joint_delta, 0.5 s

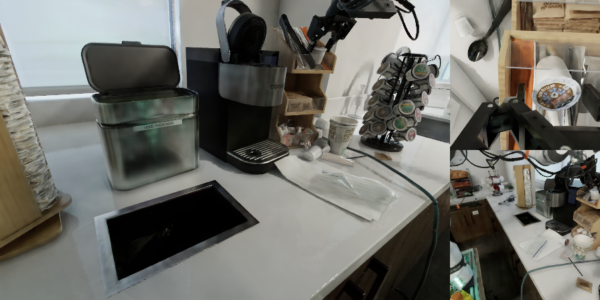R joints -7 14 -8 -92 -3 139 0, 743 -201 338, 51 -19 -84, 26 96 -6, 65. Camera 276 484 329, 74 -53 -42, -56 -82 4

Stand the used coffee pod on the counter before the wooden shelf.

R504497497493493507506444
